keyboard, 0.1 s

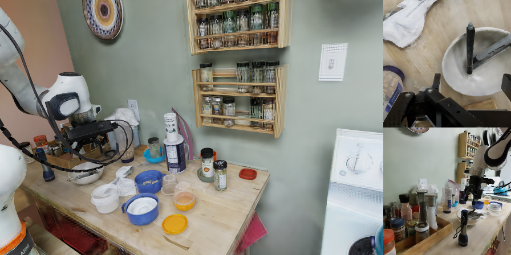R -447 399 837, -13 97 21, -84 0 -54, 75. Camera 516, -3 35 94, 100 8 0

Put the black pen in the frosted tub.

> a1 f6 s2 q2 x40
